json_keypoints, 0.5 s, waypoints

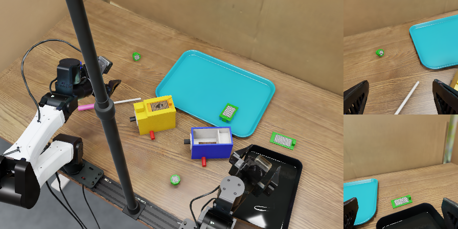R 243 -279 206, 98 -20 -2, -20 -98 -9, 90. L 270 273 207, 91 -7 -42, -14 -98 -14, 72. Camera -259 -285 1067, 48 29 -83, 51 -86 -1
{"right": {"points": [125.8, -255.4, 208.2, 254.2, -225.5, 210.5, 232.6, -332.5, 200.6]}, "left": {"points": [161.0, 281.6, 257.5, 263.1, 228.3, 200.5, 276.2, 318.5, 213.8]}}

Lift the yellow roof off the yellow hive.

{"left": {"points": [170.3, 278.7, 281.5, 238.6, 200.9, 208.4, 279.5, 270.8, 217.6]}}
